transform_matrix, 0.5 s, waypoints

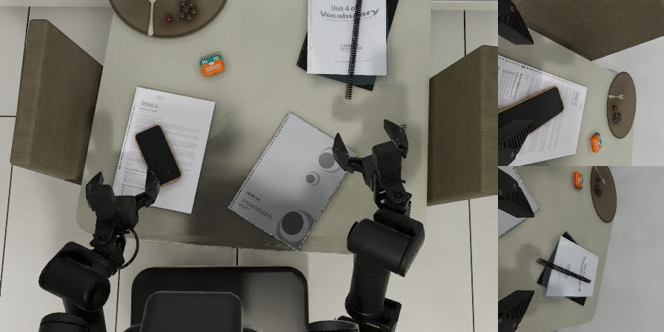R 489 -348 143, 80 22 -56, 28 -96 3, 108. L 390 205 84, 76 5 -65, 7 -100 0, 108. Camera 186 -93 1418, 16 0 -99, 1 -100 0
right matrix: 0.530 0.278 0.801 0.489 0.176 -0.960 0.217 -0.348 0.829 0.026 -0.558 0.143; gripper: 0.108
left matrix: 0.644 0.067 0.762 0.390 0.043 -0.998 0.052 0.205 0.763 -0.001 -0.646 0.084; gripper: 0.108

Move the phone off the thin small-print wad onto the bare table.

left matrix: 0.647 0.422 0.635 0.431 0.302 -0.906 0.295 0.137 0.700 0.001 -0.714 0.051; gripper: 0.103
